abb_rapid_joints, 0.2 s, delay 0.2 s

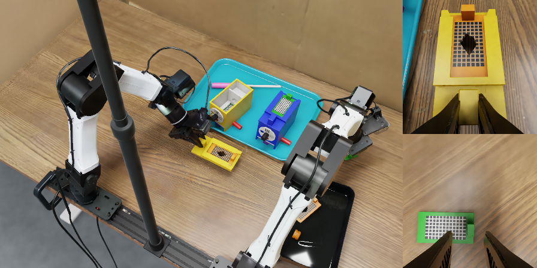R joints -6 128 98 -37 15 30, 517 -346 70, 38 -30 -88, -61 -79 1, 28. L joints -14 106 54 -24 41 69, 306 59 53, 2 -69 -72, -100 -1 -1, 16. Camera -259 -285 1067, 48 29 -83, 51 -86 -1
T_ROB_R: MoveAbsJ [-5.6,127.9,97.7,-37.1,14.8,29.8], vmax, fine, tool0;
T_ROB_R: g_MoveTo 28.1;
T_ROB_L: MoveAbsJ [-13.8,106.2,54.4,-24.3,41.1,69.3], vmax, fine, tool0;
T_ROB_L: g_MoveTo 16.0;

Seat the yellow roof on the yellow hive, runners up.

T_ROB_R: g_MoveTo 28.2;
T_ROB_L: MoveAbsJ [-14.3,106.9,55.0,-24.2,41.6,68.4], vmax, fine, tool0;
T_ROB_L: g_MoveTo 0.0;
